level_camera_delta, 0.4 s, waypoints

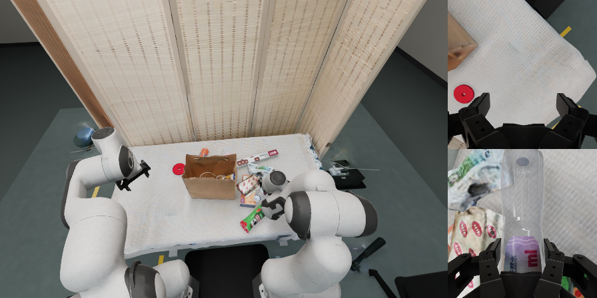R 234 1070 534, 2 95 30, 68 21 -70, 51. L -395 792 435, 0 100 0, -68 0 -73, 85. Camera 1165, -1 79 62, 100 1 0

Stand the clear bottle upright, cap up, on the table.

R499486497499500500460 L500500500500500500499
